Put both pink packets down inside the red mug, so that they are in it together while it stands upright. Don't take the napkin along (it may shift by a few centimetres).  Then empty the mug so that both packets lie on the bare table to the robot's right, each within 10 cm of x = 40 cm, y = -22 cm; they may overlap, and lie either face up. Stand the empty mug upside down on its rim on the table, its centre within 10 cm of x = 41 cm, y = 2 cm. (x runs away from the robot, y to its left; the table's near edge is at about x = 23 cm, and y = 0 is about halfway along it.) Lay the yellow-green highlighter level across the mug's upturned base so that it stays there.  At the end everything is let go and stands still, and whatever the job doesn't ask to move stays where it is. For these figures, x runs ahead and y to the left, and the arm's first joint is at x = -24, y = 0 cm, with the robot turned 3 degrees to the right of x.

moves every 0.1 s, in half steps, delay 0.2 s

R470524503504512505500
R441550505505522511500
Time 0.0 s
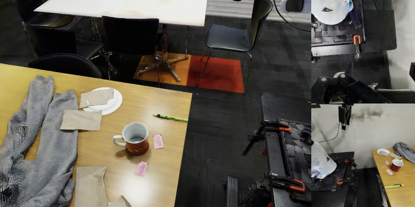C546 R581569316528593476466487407088e678484321

R404582507511542517494
R381604508516554520494
R370618511521562521492
R364622513523566520500
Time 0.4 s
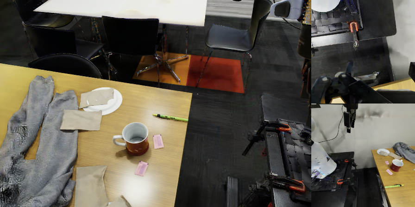C546 R571576317517596477457487411084e675483321

R362624513524566518493
R360626512525568515500
R359628510524568512493
R357630511526566509500
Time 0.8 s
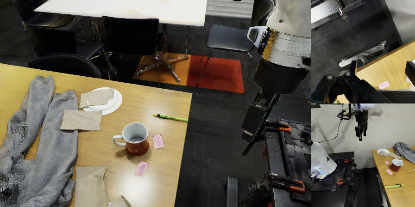C546 R550593319497599488432489427075e660478318

R365618510524560505493
R384594501516548504500
R389586497511544503500
R402572500507538504500
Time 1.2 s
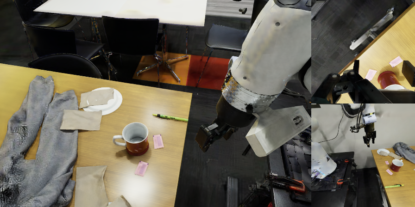C546 R533610322489599508414494450068e634475320

R394580502511544503500
R411566501511536501500
R394586508518546499500
R379604513526556497493
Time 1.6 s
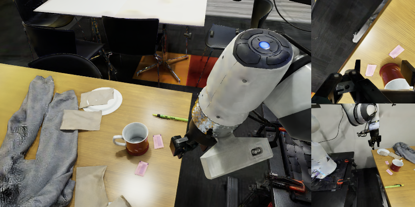C546 R520620323488598517406494467066e612479329

R358620514534564496493
R348636513538570493491
R342644517541574490500
R359634518536566489494
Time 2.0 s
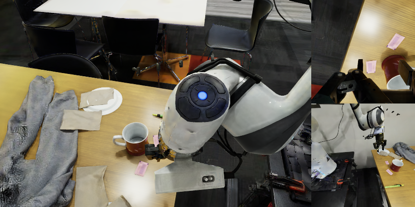C546 R508630324493596528401496489059e595488333

R378620519533556490500
R414582513521538494500
R446546508513524496500
R470518503507514496500
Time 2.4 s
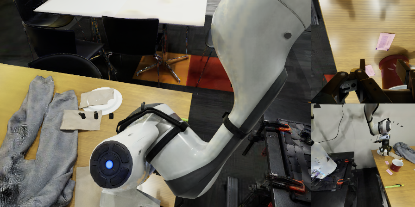C546 R489650327510589545403500523053e570513328

R484500501503508497500
R489492499503506497500
R496494499503504497500
hold
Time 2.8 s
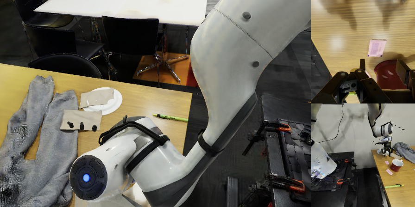C546 R485654328514587547404500529053e565522326

hold
R500504500
R501504502
hold
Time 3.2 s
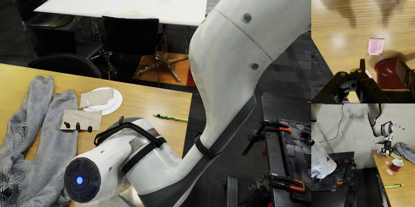C546 R484653328515586548405500531053e565523325

hold
hold
hold
hold
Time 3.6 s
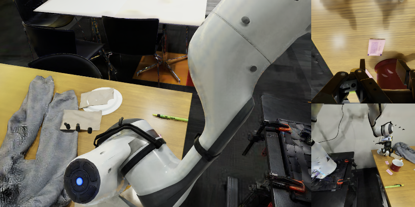C546 R484654328516586548405500531053e564524325

R505522515498502501500
R508542529498504501500
R508546529
R505556526
R501554518
R498550513
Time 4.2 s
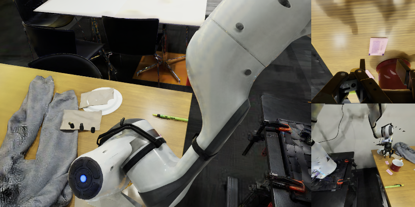C546 R485657331517586549405501532053e564525325

R495544512
R493540506
R491534505
R490532501
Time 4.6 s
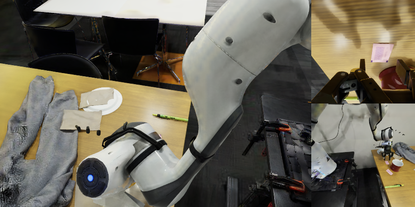C546 R487664334518586548405502532053e562529326

R490524501
R490522501
R490522501
R489522499
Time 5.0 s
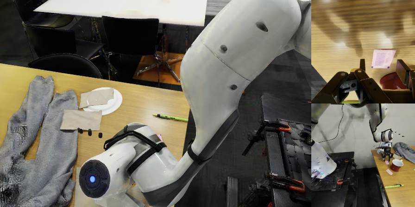C546 R487667334518586548405502533053e562531326

R489522499
R489518499
R490514501e498510492
R490512501e498506492
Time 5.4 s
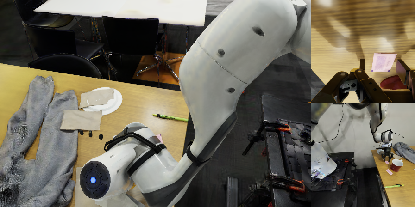C546 R487669334519586547406502533053e561532326

R491510498
R494508495
R494508495
R497506497
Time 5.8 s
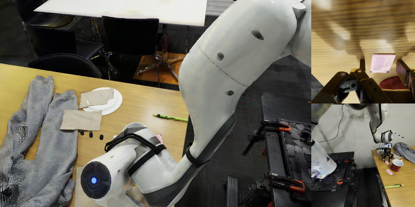C546 R486670335518586548405501532053e561533325

R498506499
R499506498
R501506498
R502506499
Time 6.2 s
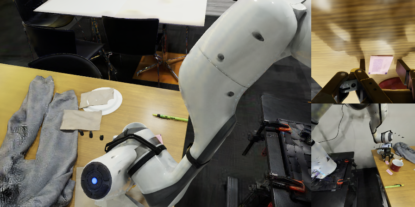C546 R486670334517586548405501532053e561533325

R502506499
R502504499
R502504499
R502504499
R502504499
R502504499
R502502499500502500460
R502502499500502500460
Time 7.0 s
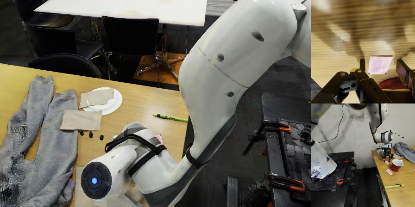C546 R485670334516586547405500532053e561533325

R502500499500502500460
R505494503500502500461
R506482505500500500468
R506466505500500500468
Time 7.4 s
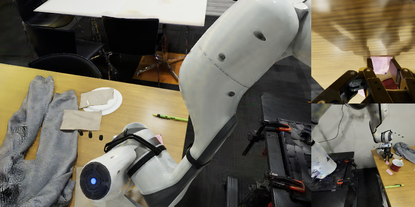C546 R485670334516587547406500533032e561533324

R508434498500500500468
R510402491
R515362487496498499490
R520332484491494498490
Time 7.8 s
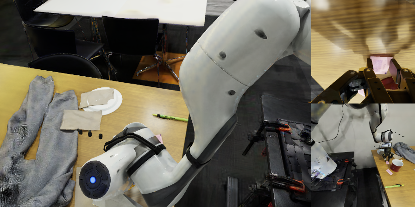C546 R484668333516587547406499533032e562531325

R524318505475486501490
R527314529461478503490e601334566
R523346572444470508490e606352600
R524380601433464511490
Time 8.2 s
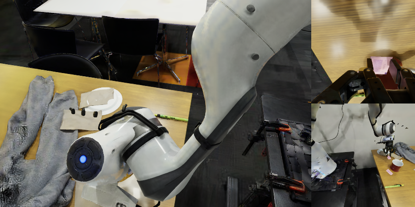C546 R481649330511591540405498531032e567518327

R522434619428462511490
R518472620428460509490
R514506592441464505490
R505526559451470504490
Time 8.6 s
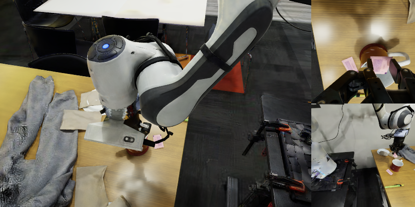C546 R480633345501600508402500519032e578505344

R498522515470478503490
R490512486482484501490
R489496476492488500490
R491486476496490501490
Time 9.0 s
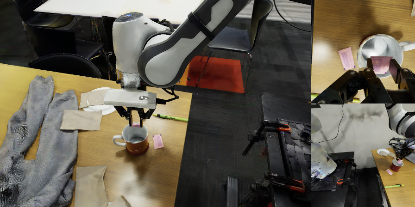C546 R482638359499599486400500509032e582508359

R495482485498490501490
R499482490498490499490
R503486495499492498490
R508490500
